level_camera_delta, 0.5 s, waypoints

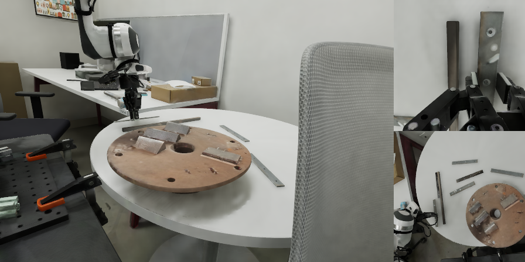R -225 267 835, 18 96 -21, -60 27 75, 24. Camera 298, 3 34 94, 100 -9 0

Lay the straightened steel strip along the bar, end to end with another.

R500508499499500500476
